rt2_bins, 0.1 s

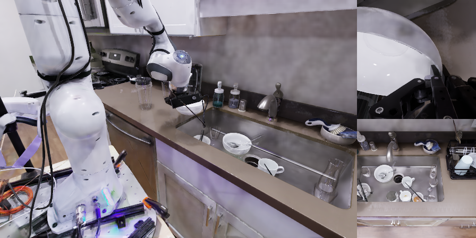R 474 222 100, 27 51 -82, -95 30 -12, 6. Camera -31 -491 469, 53 72 -46, 80 -60 -1

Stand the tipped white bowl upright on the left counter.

0 128 143 126 128 128 137 254
